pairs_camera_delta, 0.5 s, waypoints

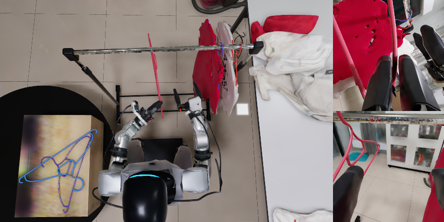R 78 -94 990, -32 -91 25, 95 -31 10, 77. L -29 -34 1036, 74 -66 12, 36 22 -91, 5. Camera 1863, 3 -18 -98

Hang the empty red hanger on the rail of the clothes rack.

R: position x=+0 y=+0 z=+0 | L: position x=-7 y=-42 z=+19 rotation rx=-0.1 ry=+0.0 rz=-0.1 grip=-5
